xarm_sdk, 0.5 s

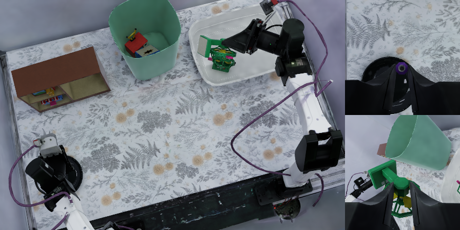R 479 -209 318, 67 73 -17, 34 -50 -80, 28. L 316 412 104, 76 -1 -65, -1 -100 0, 20. Camera 57 88 1387, 22 -6 -97, -27 -96 0
right.set_servo_cartesian([479.4, -208.7, 318.4, -101.9, -35.4, -35.5])
right.set_gripper_position(261)
left.set_servo_cartesian([316.3, 411.5, 104.2, -180.0, -49.4, -0.5])
left.set_gripper_position(181)

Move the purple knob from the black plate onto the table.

right.set_servo_cartesian([440.6, -171.5, 240.8, -120.7, -13.6, -30.5])
right.set_gripper_position(0)
left.set_servo_cartesian([312.8, 347.7, 86.0, -184.0, -26.1, 4.3])
left.set_gripper_position(0)
